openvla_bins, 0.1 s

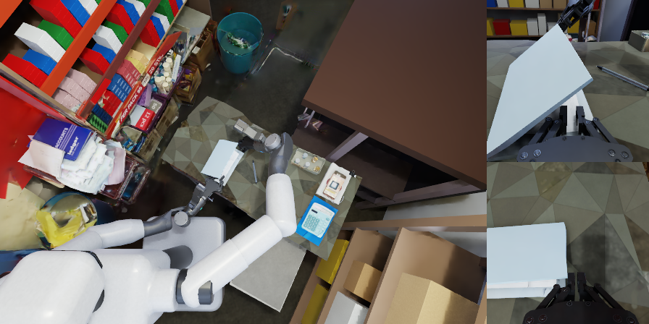R -15 -90 1203, -55 -11 83, 51 -83 22, 4. L -102 65 1222, 62 -71 33, 78 60 -18, 12. Camera 1225, 0 -24 -97

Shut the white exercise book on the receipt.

131 124 128 130 130 128 19 130 126 122 127 127 126 42
